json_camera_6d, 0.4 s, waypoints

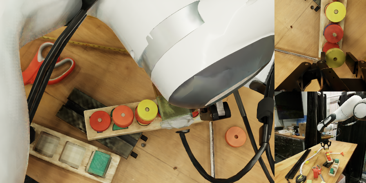R 96 7 615, -9 36 93, -21 -92 34, 36. Camera 677, 0 -27 -96
{"arm": {"position": [0.096, 0.007, 0.615], "rotation": [-0.973, 0.169, -0.159, -0.214, -0.917, 0.336], "gripper": 0.036}}

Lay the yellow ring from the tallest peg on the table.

{"arm": {"position": [0.102, -0.005, 0.588], "rotation": [-0.976, 0.161, -0.150, -0.204, -0.916, 0.344], "gripper": 0.023}}
